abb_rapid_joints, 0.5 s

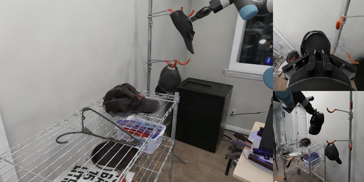R joints -202 -109 121 -154 -56 -16, 536 76 438, 81 28 -52, 25 -96 -13, 19. Camera 38 1210 406, 60 -72 -34, -77 -64 0
MoveAbsJ [-202.2,-108.7,121.5,-153.8,-55.8,-15.9], vmax, fine, tool0;
g_MoveTo 18.9;

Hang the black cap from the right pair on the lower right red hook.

MoveAbsJ [-217.0,-130.9,149.3,-179.3,-42.5,-27.7], vmax, fine, tool0;
g_MoveTo 0.1;
